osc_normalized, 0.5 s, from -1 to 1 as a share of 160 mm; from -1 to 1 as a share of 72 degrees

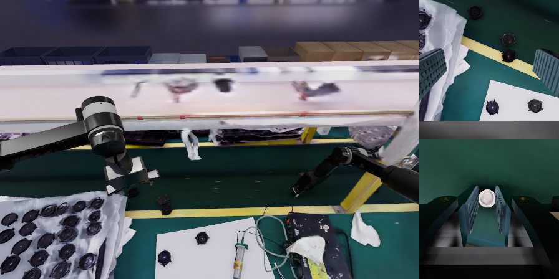R 669 -421 11, 23 8 -97, 30 -95 0, 19. L 511 246 276, 38 17 -91, 42 -91 1, 84. Base. Camera 105 -2 840, 76 0 -65, 0 -100 0

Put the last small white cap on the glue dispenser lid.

[-0.023, 0.014, 0.097, 0.000, 0.000, 0.000, 0.89, 0.000, 0.000, 0.000, 0.000, 0.000, 0.000, -1.00, 0.000, 0.000, 0.000]
